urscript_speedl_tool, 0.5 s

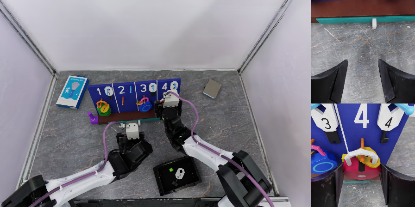R 57 742 386, -10 29 95, 99 1 10, 66. L -95 797 230, -8 57 82, 100 1 9, 60. Camera 877, 1 88 47, 100 -1 0

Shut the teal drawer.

speedl(in_tool([-0.015, 0.003, 0.022, -0.02, 0.00, 0.01]), a=5) # right
rq_move(182) # right
speedl(in_tool([0.000, 0.000, 0.000, 0.00, 0.00, 0.00]), a=5) # left
rq_move(76) # left
